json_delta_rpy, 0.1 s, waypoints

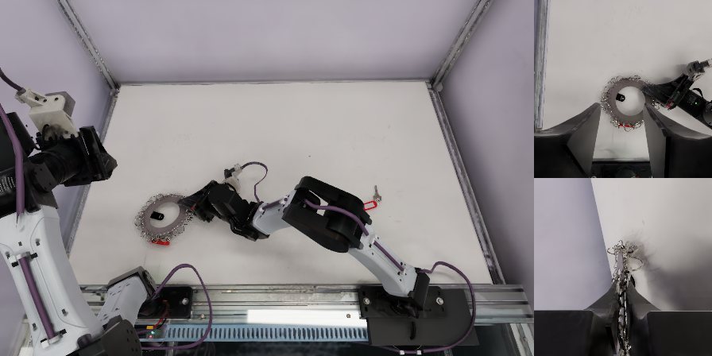R 263 253 36, 54 77 -34, -17 -29 -94, 6. L 227 358 301, 79 -4 -62, 4 -99 12, 46. Camera -122 9 848, 49 1 -87, 0 -100 -1

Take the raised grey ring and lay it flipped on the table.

{"right": {"position": {"x": 2.6, "y": 13.6, "z": -1.4}, "rotation": {"roll": 2.9, "pitch": -0.5, "yaw": 0.5}, "grip": 0.00}, "left": {"position": {"x": -2.0, "y": 0.2, "z": 2.1}, "rotation": {"roll": 0.1, "pitch": 0.4, "yaw": 0.8}, "grip": 0.52}}
